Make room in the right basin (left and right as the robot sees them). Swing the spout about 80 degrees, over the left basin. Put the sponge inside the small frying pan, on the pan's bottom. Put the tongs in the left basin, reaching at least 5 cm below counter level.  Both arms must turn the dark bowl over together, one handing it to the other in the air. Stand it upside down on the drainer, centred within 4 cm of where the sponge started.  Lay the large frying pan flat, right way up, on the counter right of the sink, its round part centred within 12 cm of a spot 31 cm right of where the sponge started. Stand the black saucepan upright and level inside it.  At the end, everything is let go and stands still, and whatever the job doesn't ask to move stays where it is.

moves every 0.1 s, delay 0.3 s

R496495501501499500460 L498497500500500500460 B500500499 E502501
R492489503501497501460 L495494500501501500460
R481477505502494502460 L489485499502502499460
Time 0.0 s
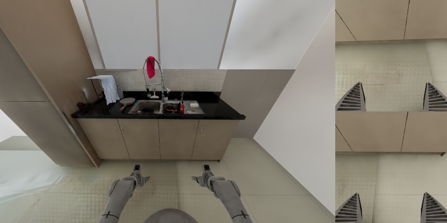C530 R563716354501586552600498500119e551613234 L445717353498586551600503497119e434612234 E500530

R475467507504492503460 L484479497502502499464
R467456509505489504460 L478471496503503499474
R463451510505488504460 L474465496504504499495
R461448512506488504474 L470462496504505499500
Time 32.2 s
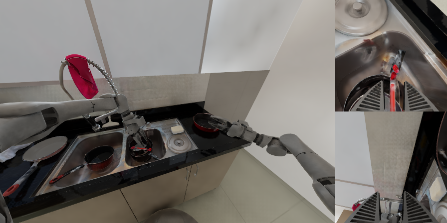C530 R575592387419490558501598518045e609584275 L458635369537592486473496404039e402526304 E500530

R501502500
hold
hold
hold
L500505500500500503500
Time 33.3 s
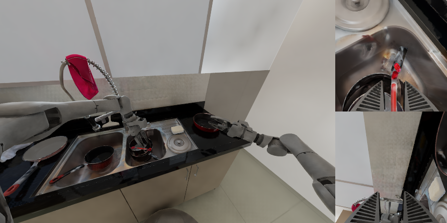C530 R575592387419491558502598518045e609584275 L459639369532594488474496404039e403527305 E500530

L504513497
L502507498
L500503499e503496502
L499502499e502495501
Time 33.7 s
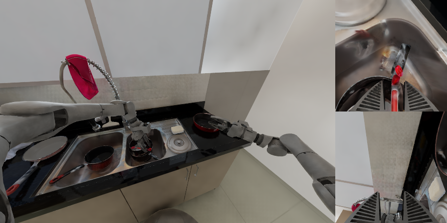C530 R575592387419491558502598518045e609584275 L462649368528595489473496404039e407527308 E500530

L501497503
L502498501
hold
hold
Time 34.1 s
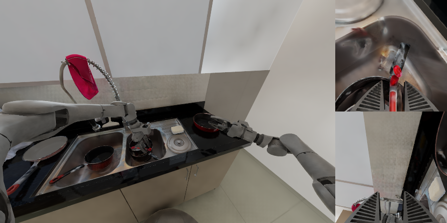C530 R575592387419491558502598518045e609584275 L461651368528595488473496404039e408527309 E500530

hold
L500500500500500501461
L500500500500500501461
L499500500501500500482
L499500500501500500485
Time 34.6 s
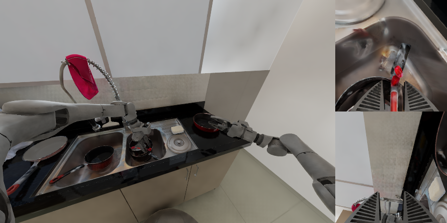C530 R575592387419491558502598518045e609584275 L462650368528595488473496404029e408527309 E500530

L498500501500500500486
L499500501500500501486
hold
hold
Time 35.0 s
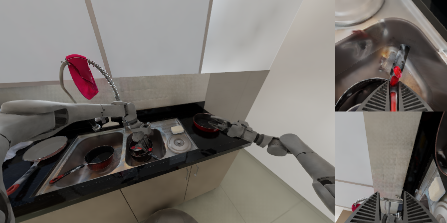C530 R575592387419491558502598518045e609584275 L462650368528595488473496404015e407527309 E500530

hold
hold
L500494498
L501488495
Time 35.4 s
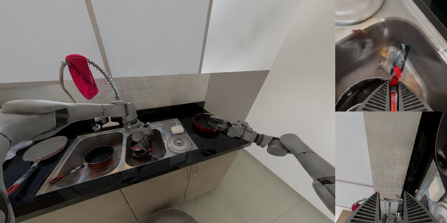C530 R575592387419491558502598518045e609584275 L462650368527595488473496404015e407526309 E500530

L501477492
L502468490
L502453492
L502441494e492465487
L496445495501499500490e492464485
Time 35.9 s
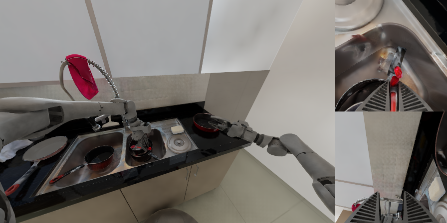C530 R575592387419491558502598518045e609584275 L462644365527596489472496404014e405523307 E500530

L490450498502498501490
L477465493502496502490
L466479489503494504490
L449492486504491506490
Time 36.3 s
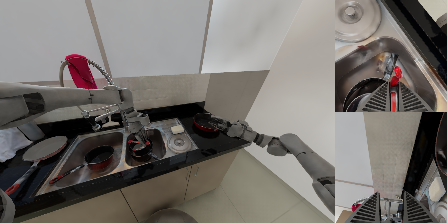C530 R575592387419491558502598518045e609584275 L461625362526596489473496404014e401512301 E500530

L440498483505490507490e471494456
L436501481505489508490e473498454
L438496487507489508490
L440505482503487511490
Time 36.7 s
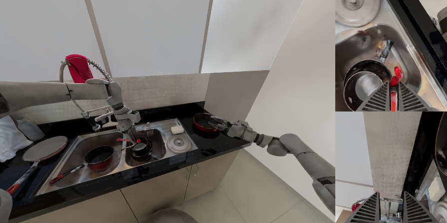C530 R575592387419491558502598518045e609584275 L444619357519598495482498402014e392508289 E500530

L443513477500485513490
L450523476498485514490
L455530476496485515490
L467541480496489511490e507501518
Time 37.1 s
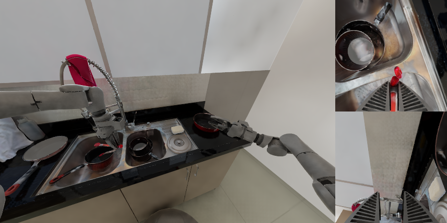C530 R575592387419491558502598518045e609584275 L418622350503600503499503400014e384510275 E500530

L478549486497492507490e509502523
L488552498500495504490
L494564496499497502490
L494562490497498500490
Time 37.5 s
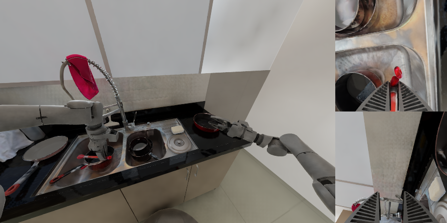C530 R575592387419491558502598518045e609584275 L401636341485599498516500401014e384513277 E500530

L491556488497499500490
L487545489
L484537488
L480531490
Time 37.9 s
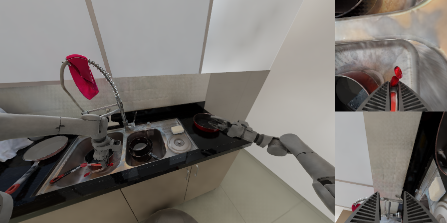C530 R575592387419491558502598518045e609584275 L397658342483598498520502402014e388519286 E500530

L476529490
L478526490
L481523490
L489519493
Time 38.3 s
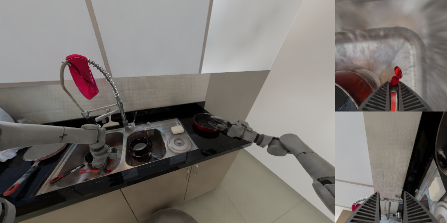C530 R575592387419491558502598518045e609584275 L389672339483598497520501402014e388525288 E500530

L494516495
L499514497
L500512497
L501508497
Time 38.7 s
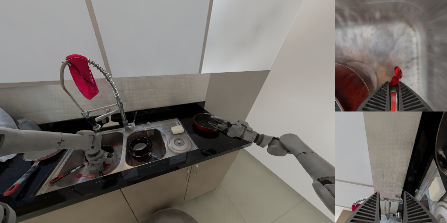C530 R575592387419491558502598518045e609584275 L382680337482598497520501402014e388529288 E500530

L501504498e503499504
L502501499e502497504
L502499502
L502499502
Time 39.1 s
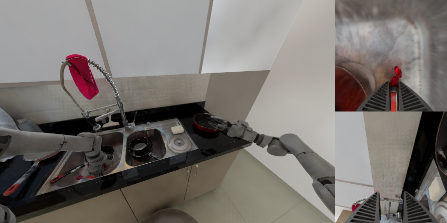C530 R575592387419491558502598518045e609584275 L381684337482598497520500402014e389531290 E500530

hold
L502501499
hold
hold
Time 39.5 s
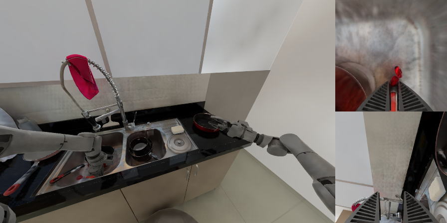C530 R575592387419491558502598518045e609584275 L382684337483598497520500402014e390530291 E500530

hold
hold
L500500499500499500526
L499500499500499500526
L499500500500500500521
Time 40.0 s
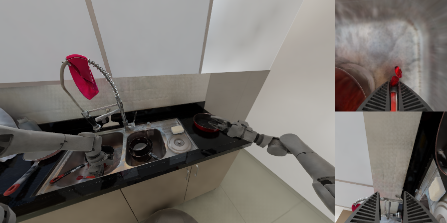C530 R575592387419491558502598518045e609584275 L382684337483598496520500402014e390530291 E500530

hold
hold
hold
hold
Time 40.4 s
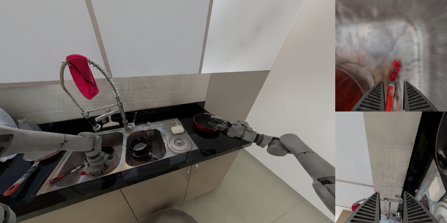C530 R575592387419491558502598518045e609584275 L382684337483599496521500402038e390530291 E500530

L500493500
L499486500
L500467503
L500453504
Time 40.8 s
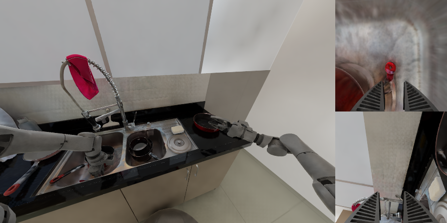C530 R575592387419491558502598518045e609584275 L382684336483599496521499402038e390530290 E500530

L507439509501498500500
L511432510500496500500
L514429512500495499500
L515430512499494499500
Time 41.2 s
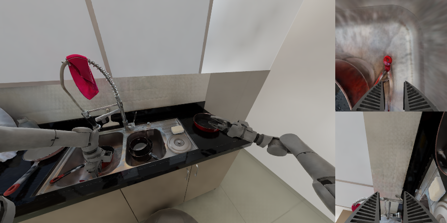C530 R575592387419491558502598518045e609584275 L382671335483598494521498402038e386524285 E500530

L517433513499494499500e505469498
L519436515500495499500e508467502
L529447521502496497500
L536461522502497495500
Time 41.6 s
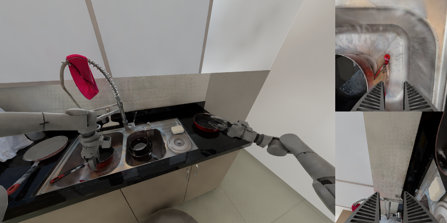C530 R575592387419491558502598518045e609584275 L388644336485598489528493404038e385514279 E500530

L548477522501498492500
L555486526502498490500e517485521
L557493526502498490500e519488523
L558490530503498491500
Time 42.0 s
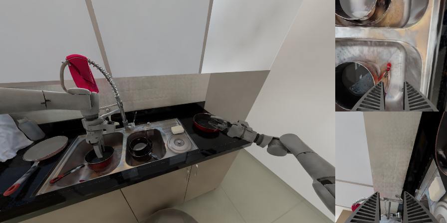C530 R575592387419491558502598518045e609584275 L399627342491599489533493406038e388505281 E500530

L559492527503498490500
L558495524502498490500
L558495525501498490500
L559495525502498490500
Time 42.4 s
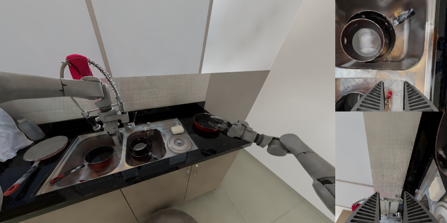C530 R575592387419491558502598518045e609584275 L427620356509599494534491407038e395500290 E500530

L559498527503498489500
L558500528504498488500
L557505533506499486500
L555508536508499484500
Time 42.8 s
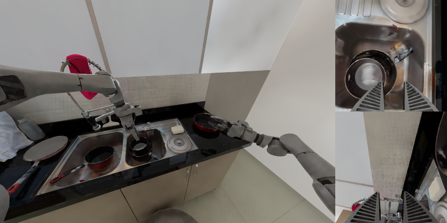C530 R575592387419491558502598518045e609584275 L452617367525597499536490407038e401502298 E500530

L554511537509499483500e501535511
L554512537509499483500e502539511
L552518534508498483500
L554516535509498482500
